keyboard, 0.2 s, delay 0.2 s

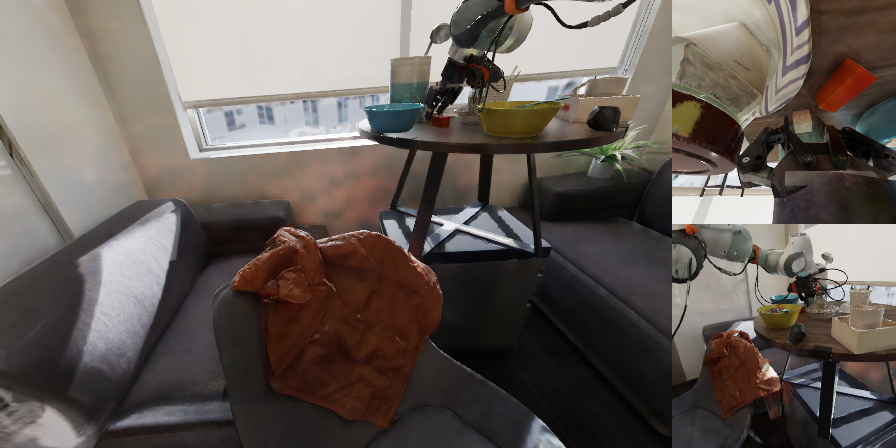R 312 123 949, -25 89 37, -83 0 -56, 46. Camera 148, -3 47 88, 100 6 0

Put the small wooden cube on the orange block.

> r2 s1 x42
